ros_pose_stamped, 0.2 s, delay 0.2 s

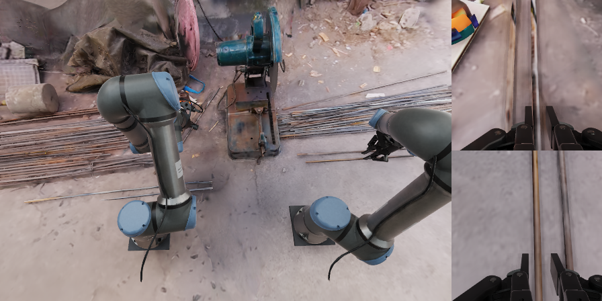R 311 -645 126, 0 40 -92, 100 0 0, 24. L 565 189 33, 44 -25 -86, -48 -88 0, 16. Camera -196 35 1200, 46 -2 -89, -3 -100 1
right_pose: {position: {x: 0.3115, y: -0.6453, z: 0.1259}, orientation: {x: -0.693, y: -0.691, z: -0.146, w: 0.144}}
right_gripper: {position: 0.0236}
left_pose: {position: {x: 0.5653, y: 0.1893, z: 0.0327}, orientation: {x: 0.935, y: -0.240, z: 0.252, w: 0.066}}
left_gripper: {position: 0.0156}

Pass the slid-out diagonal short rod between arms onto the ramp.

right_pose: {position: {x: 0.3114, y: -0.6452, z: 0.1258}, orientation: {x: -0.693, y: -0.691, z: -0.146, w: 0.144}}
right_gripper: {position: 0.0241}
left_pose: {position: {x: 0.5660, y: 0.1906, z: 0.0298}, orientation: {x: 0.935, y: -0.239, z: 0.252, w: 0.066}}
left_gripper: {position: 0.0153}
